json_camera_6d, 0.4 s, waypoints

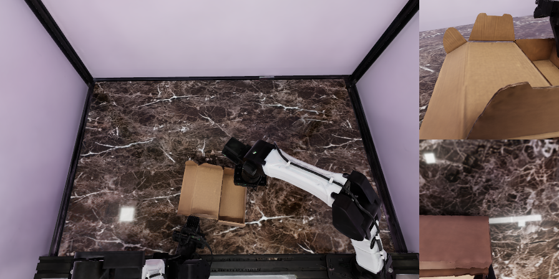R 131 149 885, 1 43 90, 99 11 -6, 2. L -45 247 828, 23 -76 61, 97 25 -5, 3. Camera 908, -1 -42 -91
{"right": {"position": [0.131, 0.149, 0.885], "rotation": [0.128, -0.896, 0.426, 0.992, 0.111, -0.064], "gripper": 0.002}, "left": {"position": [-0.045, 0.247, 0.828], "rotation": [0.109, -0.599, -0.793, 0.967, 0.248, -0.054], "gripper": 0.003}}

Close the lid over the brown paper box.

{"right": {"position": [0.131, 0.149, 0.885], "rotation": [0.127, -0.896, 0.426, 0.992, 0.110, -0.064], "gripper": 0.000}, "left": {"position": [-0.037, 0.242, 0.816], "rotation": [0.057, -0.596, -0.801, 0.967, 0.234, -0.105], "gripper": 0.003}}
